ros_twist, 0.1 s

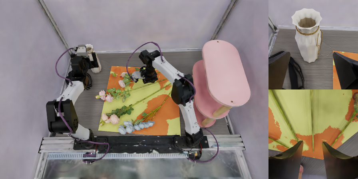R 404 -86 98, 2 11 -99, 93 37 6, 40. L 486 324 231, 98 4 -20, 4 -100 0, 86. Camera -156 13 955, 49 2 -87, -1 -100 -3

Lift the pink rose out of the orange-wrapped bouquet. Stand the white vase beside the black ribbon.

right_twist: {linear: {x: 0.000, y: 0.004, z: -0.016}, angular: {x: 0.00, y: 0.00, z: 0.00}}
right_gripper: {position: 0.040}
left_twist: {linear: {x: 0.000, y: 0.000, z: 0.000}, angular: {x: 0.00, y: 0.00, z: 0.00}}
left_gripper: {position: 0.086}
